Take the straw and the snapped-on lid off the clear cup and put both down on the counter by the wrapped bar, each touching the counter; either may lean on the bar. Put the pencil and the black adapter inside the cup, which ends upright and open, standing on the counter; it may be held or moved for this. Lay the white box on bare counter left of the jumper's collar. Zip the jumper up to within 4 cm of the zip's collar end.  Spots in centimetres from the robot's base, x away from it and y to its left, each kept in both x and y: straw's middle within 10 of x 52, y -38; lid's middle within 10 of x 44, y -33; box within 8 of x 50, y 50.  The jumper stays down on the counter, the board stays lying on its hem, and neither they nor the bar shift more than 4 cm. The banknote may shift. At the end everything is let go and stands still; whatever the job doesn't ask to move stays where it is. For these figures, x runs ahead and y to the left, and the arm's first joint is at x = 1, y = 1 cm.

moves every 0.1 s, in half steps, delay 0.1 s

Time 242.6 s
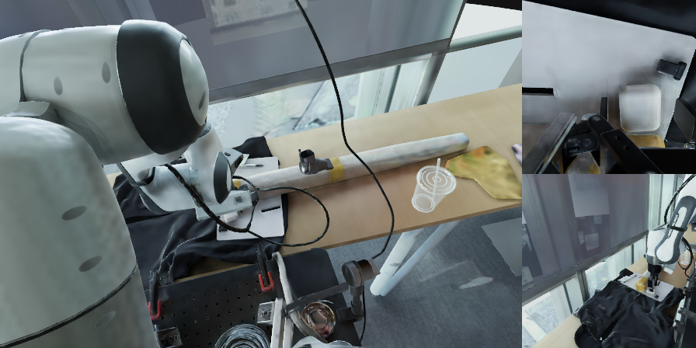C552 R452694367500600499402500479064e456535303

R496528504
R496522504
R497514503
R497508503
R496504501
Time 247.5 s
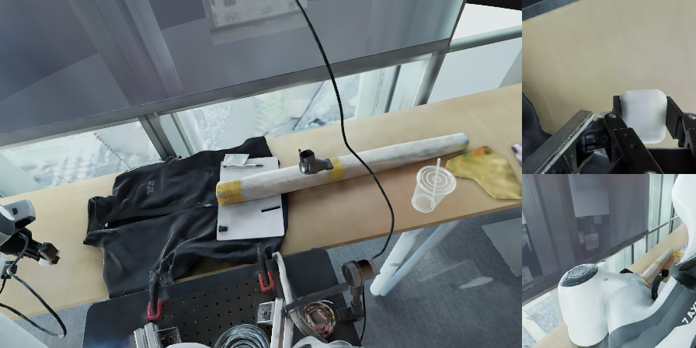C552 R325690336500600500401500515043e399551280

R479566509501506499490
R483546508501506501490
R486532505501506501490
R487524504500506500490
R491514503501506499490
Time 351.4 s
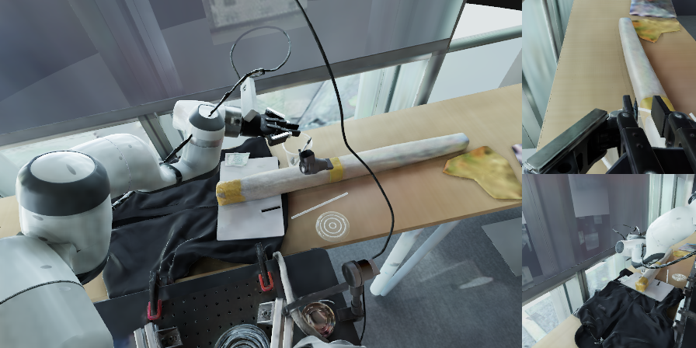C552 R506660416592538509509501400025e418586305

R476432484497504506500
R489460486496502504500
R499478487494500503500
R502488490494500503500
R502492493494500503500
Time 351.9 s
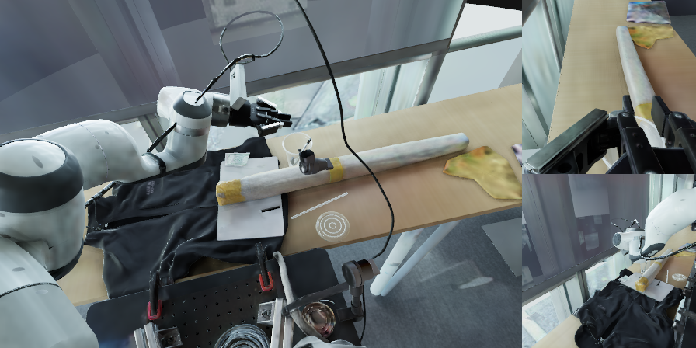C552 R502651414592539508508502400025e415577302

R500490497494500503500
R499490499494500503500
R497490500
R499492499
R499494499
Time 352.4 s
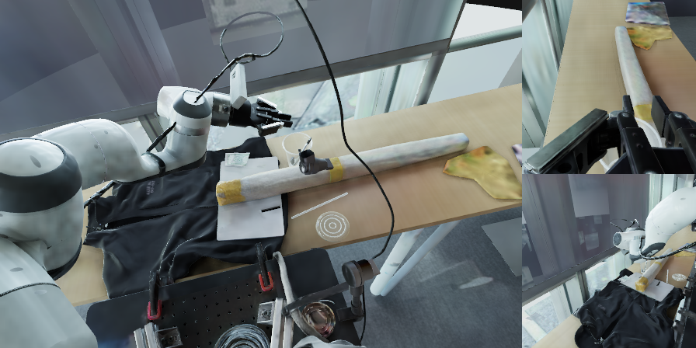C552 R502650414591540507508500400024e414576302

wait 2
R501506499
R501506501
R501506501
R500506503
R500506503
R500506503
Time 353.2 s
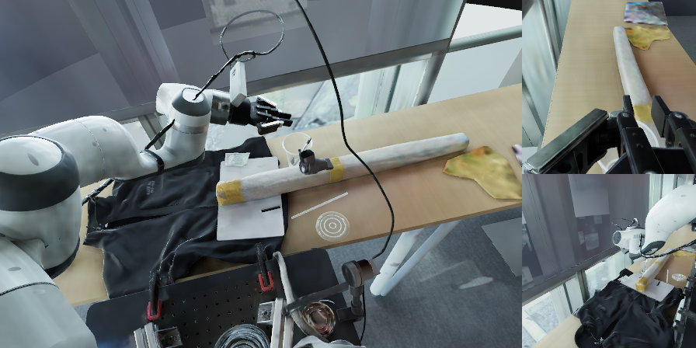C552 R502649413591540507507499400024e414575302

R500504503
R500502503
R498502504
R498500504
R498500504
R498500504
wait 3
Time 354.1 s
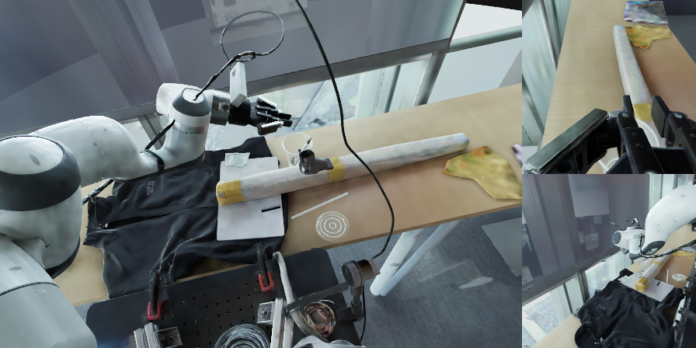C552 R502649414591540507508499400024e415575302

hold
hold
hold
hold
hold
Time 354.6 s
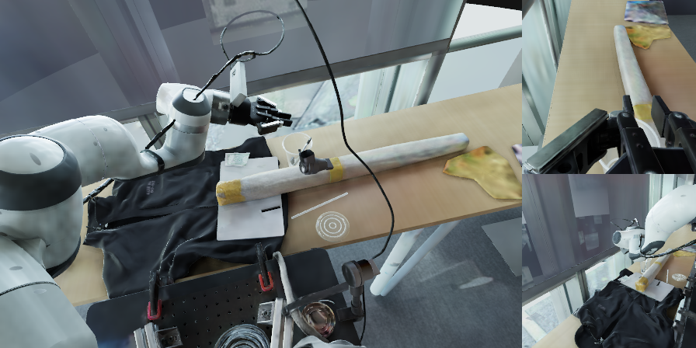C552 R502649414591541507508499400024e415575303

hold
hold
hold
hold
hold
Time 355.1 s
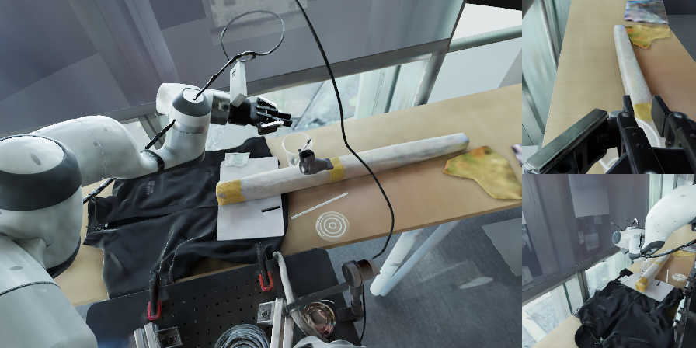C552 R502650414591541507508499400024e415575303

hold
hold
hold
hold
hold
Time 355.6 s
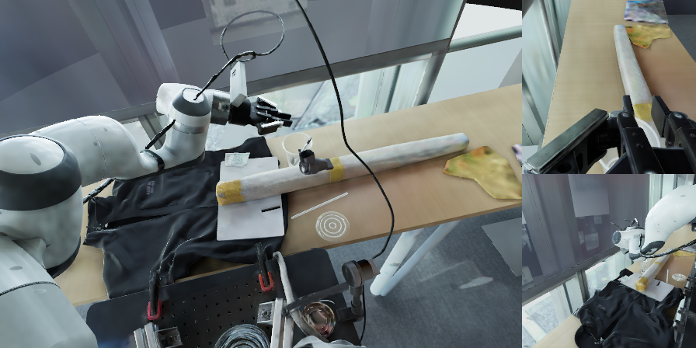C552 R502650414591541507508499400024e415575303

done
